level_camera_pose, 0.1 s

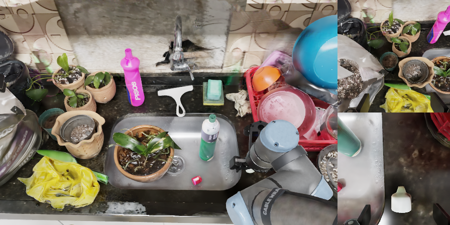R 248 797 399, 4 98 22, 100 -2 -7, 88. L -401 389 393, 1 87 49, 100 2 -5, 88. Camera 948, -2 78 63, 100 3 0
R562699350504598522600498493088 L400597348501587549600502495088

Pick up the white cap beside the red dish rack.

R562699350504598522600497493084
